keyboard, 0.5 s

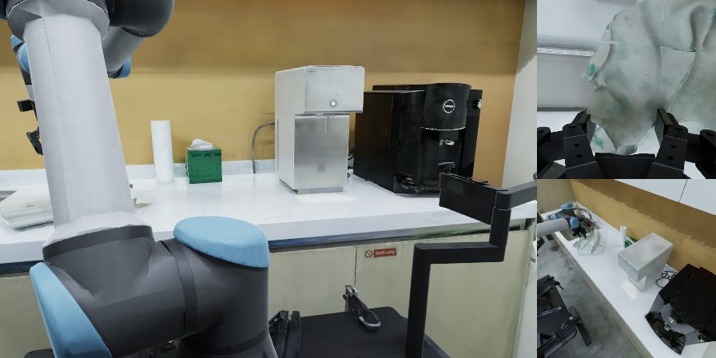R -510 176 1019, 12 98 15, 65 -19 73, 51. Camera 326, 0 22 98, 100 0 0

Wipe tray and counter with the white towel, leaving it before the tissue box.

> a32 f58 s30 x40
